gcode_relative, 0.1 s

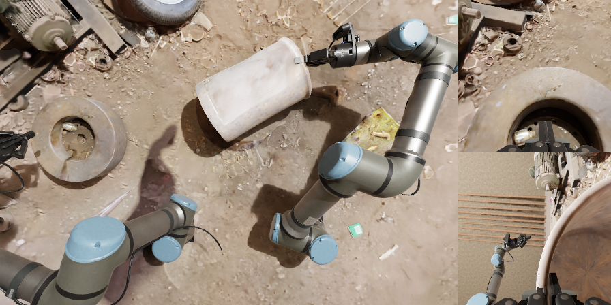R 693 -185 277, -8 100 -3, 2 -3 -100, 7. L 457 738 307, 46 -36 -81, -59 -80 2, 0. Camera 451 17 1110, -8 4 -100, -1 -100 -4

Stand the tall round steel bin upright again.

T1 G91 G1 X-0.4 Y1.1 Z1.3 A-0.3 B0.0 C0.0 S0.0
T2 G91 G1 X0.0 Y0.0 Z0.0 A0.0 B0.0 C0.0 S0.1
